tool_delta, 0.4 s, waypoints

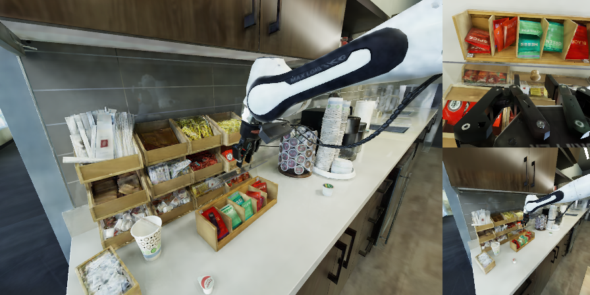R 73 255 580, -16 96 23, -73 4 -69, 44. Camera 493, -1 32 95, 100 4 0

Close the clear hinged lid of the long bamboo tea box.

R494511517501517502499
